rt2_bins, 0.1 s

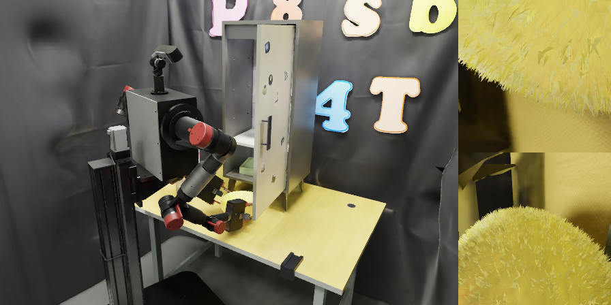R 391 -93 60, 96 17 -23, -23 -4 -97, 69. L 362 79 72, 75 -12 -65, -66 -11 -74, 70. Camera -550 -1216 902, 55 76 -34, 81 -59 0

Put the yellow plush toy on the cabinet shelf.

0 127 129 128 128 128 128 0 128 127 128 128 128 128 3
